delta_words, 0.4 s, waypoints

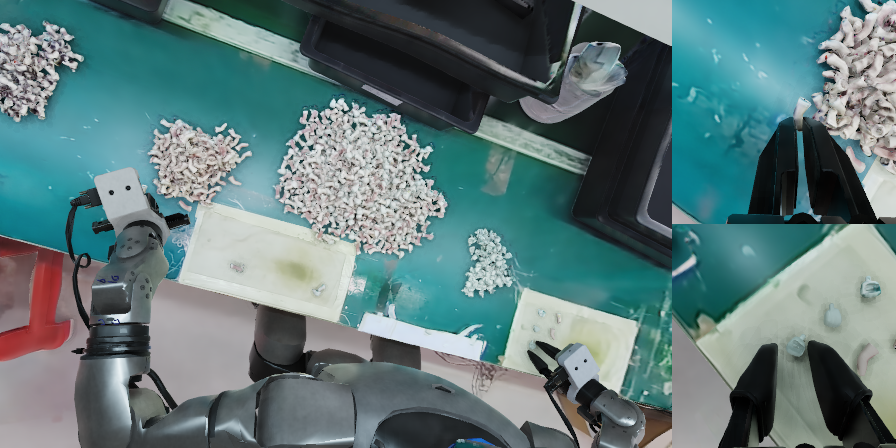R 531 721 -234, -29 85 44, 83 0 56, 20. L -149 698 39, -16 84 52, 95 -1 30, 5. Camera 735, 20 98 0, 98 -20 0

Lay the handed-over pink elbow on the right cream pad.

R left 31 up 36 away 15 tipaway 2 ccw 6 open 1 L right 31 up 5 near 25 tipnear 3 cw 13 tipright 9 close 3
